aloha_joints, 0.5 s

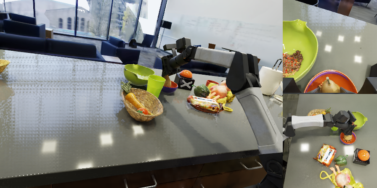R joints 6 141 134 -30 1 -12, 644 57 91, 81 7 -58, 20 -96 17, 39. Camera -133 549 344, 83 -39 -40, -33 -92 21
[0.108, 2.453, 2.344, -0.517, 0.023, -0.202, 0.52]

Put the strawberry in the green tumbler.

[0.104, 2.454, 2.341, -0.504, 0.030, -0.203, 0.82]
